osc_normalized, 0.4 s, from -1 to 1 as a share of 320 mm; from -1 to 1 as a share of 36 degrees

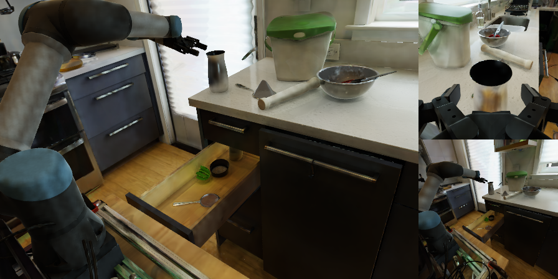R 766 252 169, 32 -86 -38, -94 -35 1, 85. Camera -89 -564 438, 62 61 -50, 65 -75 -12

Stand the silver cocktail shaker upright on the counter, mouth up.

[-0.003, 0.006, 0.003, -0.005, 0.000, 0.004, -1.00]
